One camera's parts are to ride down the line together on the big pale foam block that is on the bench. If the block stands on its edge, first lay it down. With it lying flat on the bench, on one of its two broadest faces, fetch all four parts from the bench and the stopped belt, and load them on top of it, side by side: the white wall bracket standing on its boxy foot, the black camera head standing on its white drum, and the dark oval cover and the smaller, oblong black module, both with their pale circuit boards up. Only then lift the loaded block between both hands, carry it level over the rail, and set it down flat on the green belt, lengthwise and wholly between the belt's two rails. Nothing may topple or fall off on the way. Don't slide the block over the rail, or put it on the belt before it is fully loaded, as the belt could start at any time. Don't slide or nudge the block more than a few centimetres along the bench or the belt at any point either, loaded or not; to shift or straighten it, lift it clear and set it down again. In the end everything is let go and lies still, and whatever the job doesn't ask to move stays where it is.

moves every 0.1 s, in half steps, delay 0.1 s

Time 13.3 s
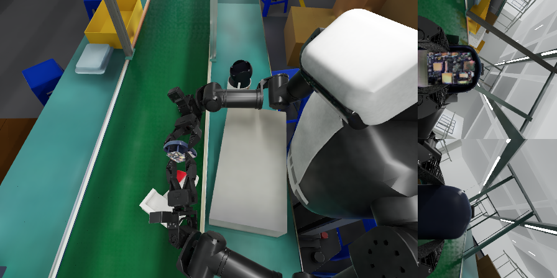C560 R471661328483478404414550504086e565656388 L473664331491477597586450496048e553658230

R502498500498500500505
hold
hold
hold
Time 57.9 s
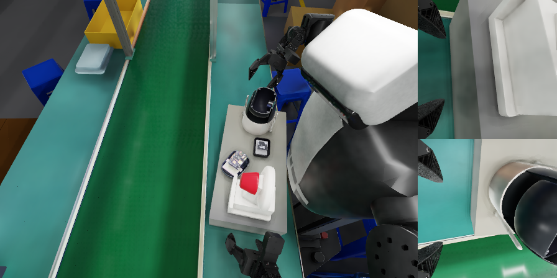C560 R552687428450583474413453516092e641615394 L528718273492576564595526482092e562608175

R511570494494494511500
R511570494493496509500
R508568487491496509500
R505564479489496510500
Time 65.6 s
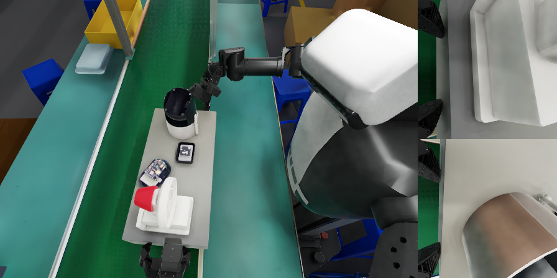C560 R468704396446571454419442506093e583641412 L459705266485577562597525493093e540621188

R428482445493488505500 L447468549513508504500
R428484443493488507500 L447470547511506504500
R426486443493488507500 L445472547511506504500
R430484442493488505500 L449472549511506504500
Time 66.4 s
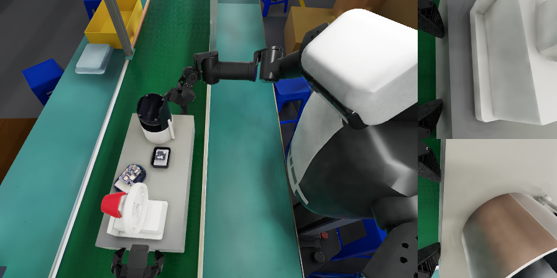C560 R444708393448571452419442504093e555641407 L438709263483576562597525496093e527627202

R488516453493490507500 L499506555511508504500
R495522454495492505500 L503512554511508502500
R494510452495492505500 L502504552511508502500
R495502454495492505500 L502498550509506503500
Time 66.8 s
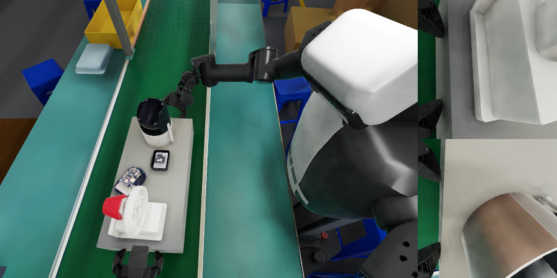C560 R442715393447571453419442504093e550640405 L437715263483576562597526496093e525629207

R495500456495492505500 L502494548509506503500
R495500456494492503500 L502492548509506503500
R495498456492490503500 L501490546509506503500
R495496456493492505500 L501488546509506503500
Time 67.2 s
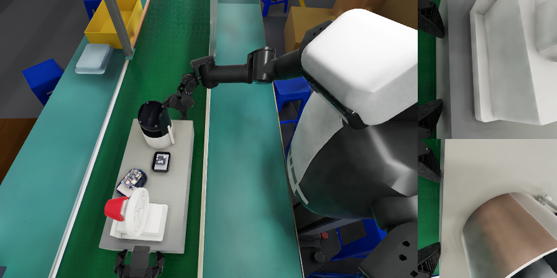C560 R443718393448571453418443503093e548640404 L438718263483577562597525496093e525630209

R494494461495492505500 L501488546509506503500
R494496461495492505500 L501490546509506503500
R496500460496492503500 L501492544509506503500
R498500460496494503500 L501490544509506503500
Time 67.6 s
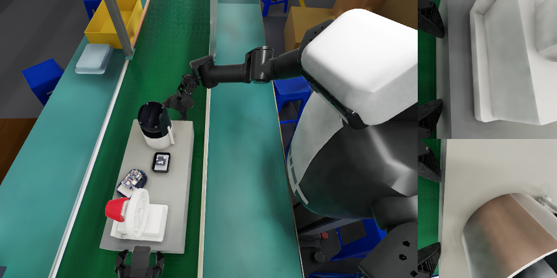C560 R442718393448571452419442503093e546639404 L438719263483577562597525496093e524631210

R500498460496494503500 L503490544507506503500
R502498459494492503500 L503488544507506503500
R502498459494492503500 L503488544507506503500
R502498459496492501500 L505488544508506501500
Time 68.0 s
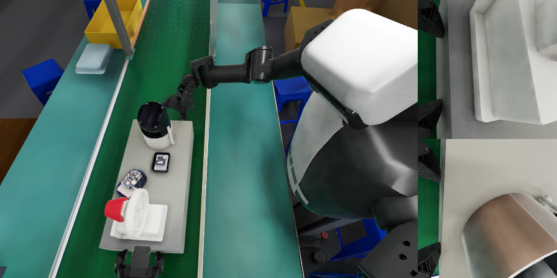C560 R442719393447570452419441503093e546639404 L437719263482577562597526496093e524631210

R502498459496492501500 L505488544508506501500
R502498459494492503500 L505488544506506501500
R502498459494492503500 L505486544507506503500
R502498459496492501500 L505486544509506503500
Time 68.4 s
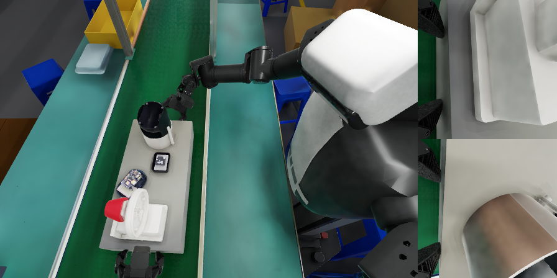C560 R442719393447570452419441503093e546639404 L437719263482577562597525496093e524631210

R502498459496494501500 L505486544509506503500
R502496459496494501500 L505486544508506501500
R502496459494492503500 L505486544508506501500
R502496459494492503500 L505486544508506501500
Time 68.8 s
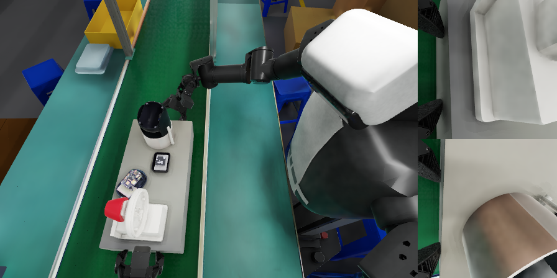C560 R442719393447571453419442504093e546639404 L437719263482577562597526496093e524631210

R502498459496492503500 L505486544508506501500
R502498459496492503500 L505486544506506501500
R502498459494492501500 L505486544507506503500
R502496459494492501500 L505486544509508503500
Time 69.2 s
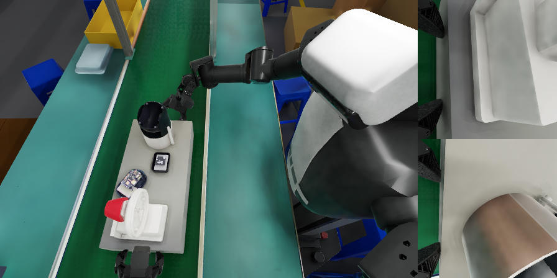C560 R442719393447570453419442503093e546639404 L437719263482577562597525496093e524631210

R502496459496492503500 L505486544509508503500
R502498459496492503500 L505486544508506501500
R502496459494492503500 L505486544506506501500
R502496459494492503500 L505486544506506501500
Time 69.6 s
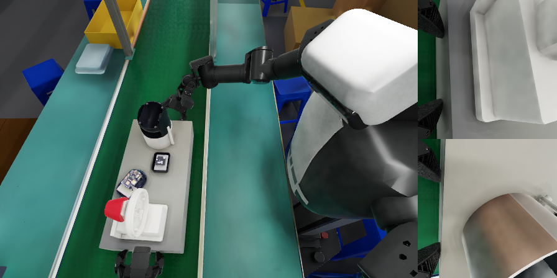C560 R442719393447570453419442503093e546639404 L437719263482576562597526496093e524631211

R502496459496492501500 L507486543508506501500
R502498459496492501500 L507486543508506501500
R502496459494492503500 L507486543509506503500
R502496459494492503500 L507486543509506503500
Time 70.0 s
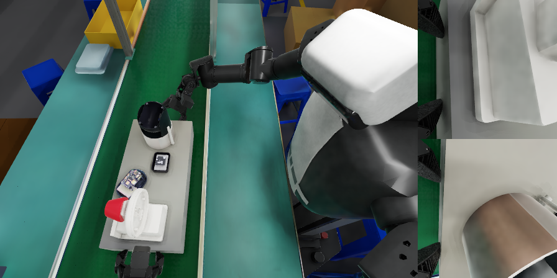C560 R442719393447571453419442503093e546639404 L437719263482577562597526496093e524631211

R502496459496492503500 L507486543508506501500
R502496459496492503500 L507486543508506501500
R502496459496492503500 L505486544508506501500
R502496459494492503500 L505486544508506501500
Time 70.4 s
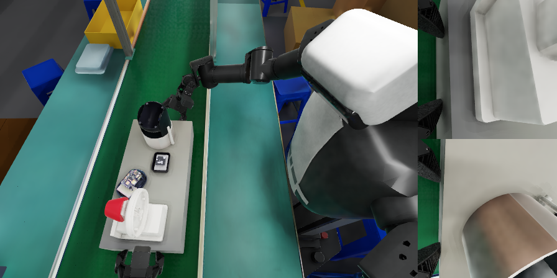C560 R442719393447571453419442503093e546639404 L437719263482576562597526496093e524631210

R502496459494492501500 L507486543508506501500
R502496459496492501500 L507486543506506501500
R502496459496492503500 L505486544506506501500
R502496459494492503500 L505486544509508503500
